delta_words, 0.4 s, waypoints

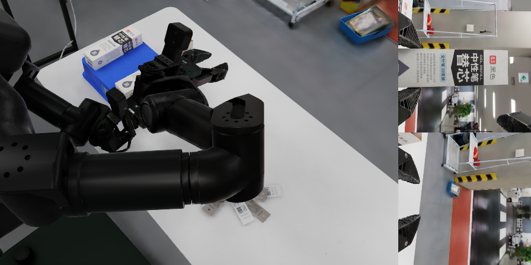R 50 763 795, 62 37 69, 74 1 -67, 48. L -63 902 853, 69 -11 71, 71 -2 -70, 55. Camera 1064, 0 80 60, 100 -1 0

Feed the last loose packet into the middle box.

R left 47 down 57 near 59 tipnear 16 cw 7 tipleft 17 open 1 L left 59 up 26 away 15 tipaway 0 close 6
